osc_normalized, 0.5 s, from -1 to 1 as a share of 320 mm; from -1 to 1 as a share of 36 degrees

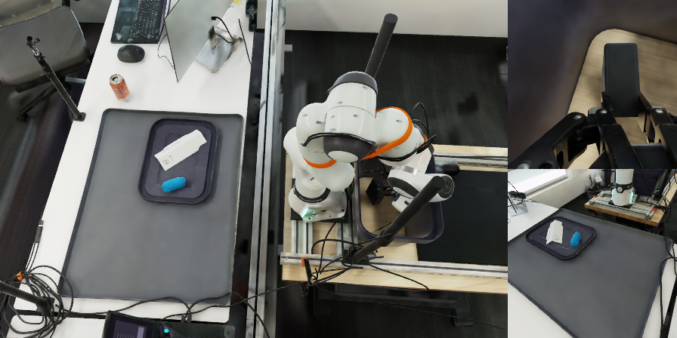R 25 -280 97, 36 25 -90, 30 -94 -14, 27. Camera -618 160 1478, 45 3 -89, 7 -100 0

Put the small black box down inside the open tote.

[-0.002, 0.000, 0.001, 0.000, 0.000, 0.000, 1.00]
